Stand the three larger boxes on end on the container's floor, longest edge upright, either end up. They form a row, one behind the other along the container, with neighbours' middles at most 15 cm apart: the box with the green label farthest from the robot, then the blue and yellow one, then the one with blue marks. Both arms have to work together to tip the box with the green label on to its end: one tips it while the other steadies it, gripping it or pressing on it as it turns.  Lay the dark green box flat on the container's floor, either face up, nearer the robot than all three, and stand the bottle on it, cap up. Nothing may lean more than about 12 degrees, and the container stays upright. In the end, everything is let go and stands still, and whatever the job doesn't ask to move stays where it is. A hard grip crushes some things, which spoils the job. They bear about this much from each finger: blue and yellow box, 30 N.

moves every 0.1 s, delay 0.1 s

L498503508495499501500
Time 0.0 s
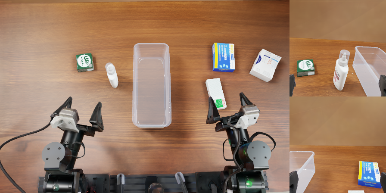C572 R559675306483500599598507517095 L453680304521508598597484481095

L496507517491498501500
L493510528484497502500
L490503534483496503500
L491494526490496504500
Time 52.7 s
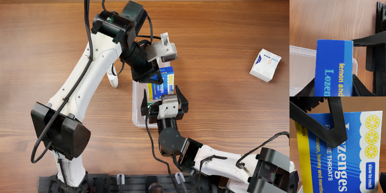C572 R510677312487507599599499513094 L510669316559578480515466407032

R501505500 L501498497
R501505500 L501499498
R501504500
R501504500
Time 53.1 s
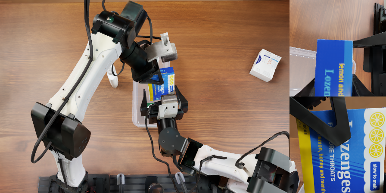C572 R510677312486507599599498514094 L510669315560577479514464408032

R501503500
R501503500
hold
hold
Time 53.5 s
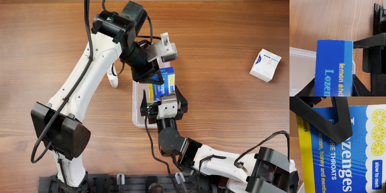C572 R510678312486508599599498514094 L510669315560577479514464408032

hold
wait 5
R502499486 L498502505502501500500
R504498472 L497503510505502501500
R519497470497503502500 L495505517508503501500
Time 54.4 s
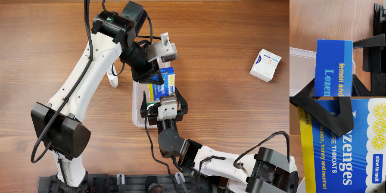C572 R510679311486509599599496515094 L510669315560577479514464408032

R534494477494507506500 L494507524511504501500
R533491487495509510500 L494507525510503501500
R532491501495509515500 L495506526511503501500
R533498511492509513500 L495505526512503501500
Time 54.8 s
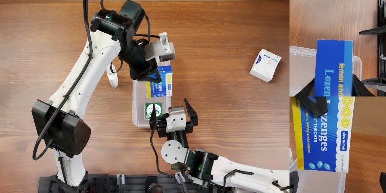C572 R518681303488518598599491513094 L509670318559578480510469405032

R537500518490509512500 L495505528512503501500
R522497513493505512500 L495504523510502502500
R519496514493504512500 L495505524510502502500
R523498516491504511500 L495505525511503501500
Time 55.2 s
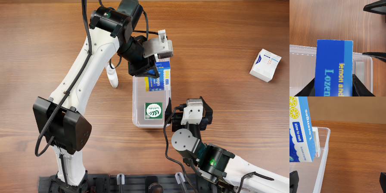C572 R531684307498529596600496503094 L507672322558580484507476403032

R529496520490505511500 L494505528512503501500
R514489515495502512500 L495504524510502501500
R512488516495501511500 L495504524510502502500
R518490518493502510500 L495504525511502502500
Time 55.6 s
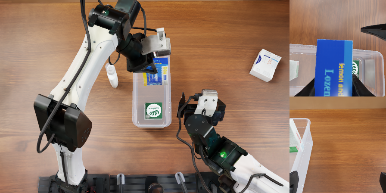C572 R542688311504541591600500496094 L506673327558581488504482402032

R527491522491504509500 L494505528512503501500
R514488517495500508500 L494505523509502502500
R513489518495499507500 L495504522508502502500
R519492520493500506500 L496503521509501501500
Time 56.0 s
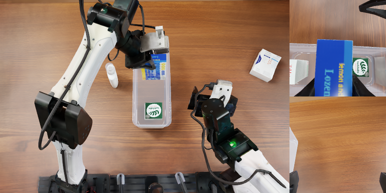C572 R552690316508552585599505487094 L505674331557581492502489401032

R527493523492502506500 L495503521509501501500
R515490518495499505500 L495503518507501502500
R515490519496499505500 L496504513505500502500
R521491522494500504500 L497503512504500502500
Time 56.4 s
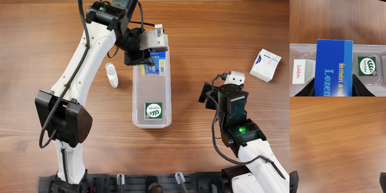C572 R562693320510562578598507481094 L505675334557582495500494400032

R530492525492502504500 L497502511504500501500
R519489520496500503500 L498502511503499501500
R519489521497500503500 L498502510503499501500
R525491522495501503500 L498501510503499501500
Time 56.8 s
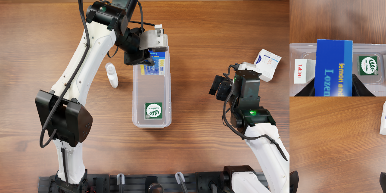C572 R571695325512572569597508475094 L504675335557582496499495400032

R533493526492504503500 L498500506
R523490522496502502500 L499499504
R523490523497501502500
R528492523495502502500
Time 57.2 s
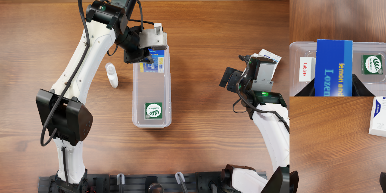C572 R580698330513580559595507469094 L504675337556583498500497400032

R536494527493504502500
R526491522496502501500
R527491523497502501500
R531492524495503501500
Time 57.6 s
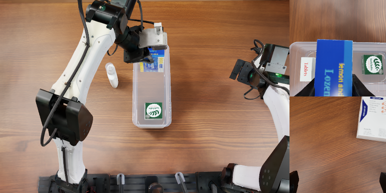C572 R590700334513586549593506464094 L504675337556583498500497400032

R539495527493505501500
R529494522496503501500
R529493522496503500500
R530493522495503501500
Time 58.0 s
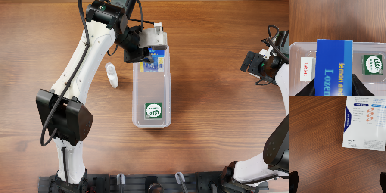C572 R600702339513592538591504458094 L504675337556583498500497400032

R533495524495504500500
R530496520496504500500
R521494516498502499500
R519492515499502499500
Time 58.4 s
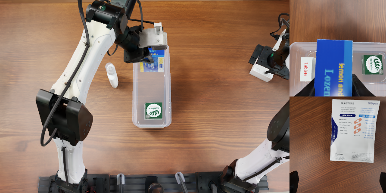C572 R608704344511595528589503454094 L504675337556583498500497400032

R517492513499502499500
R518493513
R517494511500502498500
R516493510500502498500
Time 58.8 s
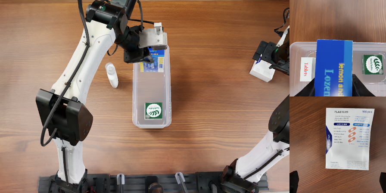C572 R611704347511596525588502453094 L504675337556583498500497400032

R515493509499502498500
R516494509
R515494509500502498500
R513494507
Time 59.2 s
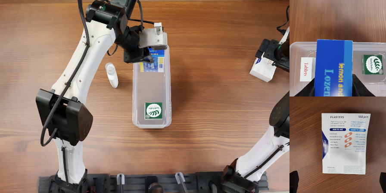C572 R614704348510597522588502452094 L504675337556583498500497400032

R511493506
R509492505501501497500
R508492505501501497500
R508493505501501497500
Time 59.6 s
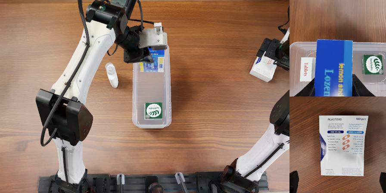C572 R615704349510597521587502451094 L504675337556583498500497400032

R508494505
R506495503
R504497501
R503498500
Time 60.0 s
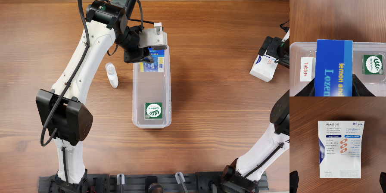C572 R616703350512597522587500451094 L504675337556583498500497400032

hold
hold
hold
hold
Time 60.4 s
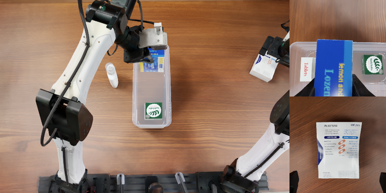C572 R617703350513597522587500451094 L504675337556583498500497400032

hold
R500511500 L500514501
R500522501 L499527502
R499532499 L497542497497500501500
R496541493497499502500 L496545493496500501500
R496541491496499502500 L497542492497500501500
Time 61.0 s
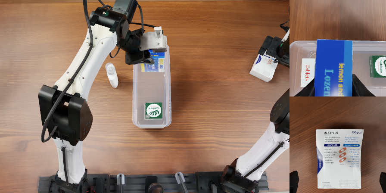C572 R618707352514596525587500451094 L505684340557582500500500400032

R496530491497499502500 L497528491497500501500
R496525492497499502500 L497524492
R496522493 L499522495
R496523494 L498525494
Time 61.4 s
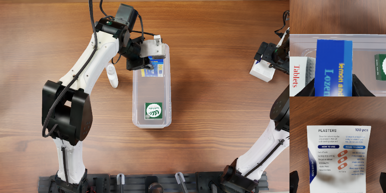C572 R618715352514596524587500451094 L505694340557582500500500400032

R495523492498500502500 L498524493497500501500
R495520493 L498523492496500501500
R495517492498500502500 L498521492496500502500
R495516493498500502500 L498519493496500502500
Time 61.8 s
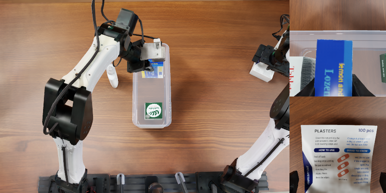C572 R618719352514596524587499452094 L505699340557582501500501400032

R495516493498500502500 L498518493496500501500
R495516493498500502500 L498519493496500501500
R495516492498500502500 L498519492496500501500
R495514492498500502500 L498517492496500501500
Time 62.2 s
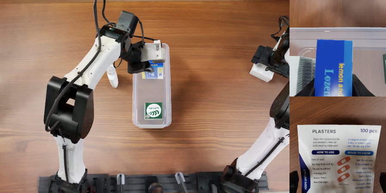C572 R618721352514596524587499452094 L505702340557582501500501400032

R495512492498500502500 L498513492496500501500
R495511493 L498510492497500501500
R495510493 L498509492497500501500
R495510493 L498509491497500501500
